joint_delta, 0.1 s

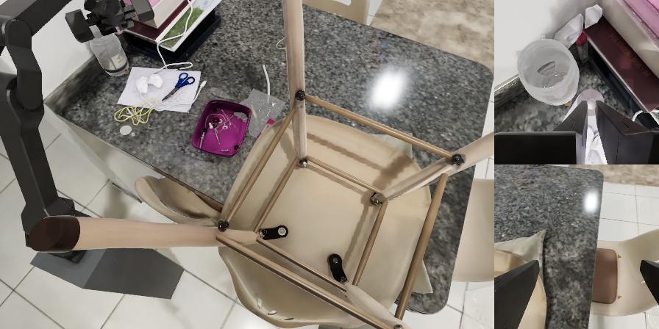R joints 1 69 74 -46 0 0, 348 -391 277, 76 2 -65, 2 -100 0, 86. L joints 8 121 117 -57 -22 -36, 500 535 167, 38 43 -82, 76 -65 1, 6. Camera 21 -10 648, 43 17 -89, 36 -93 0

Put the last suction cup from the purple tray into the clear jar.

L563523549474500501497
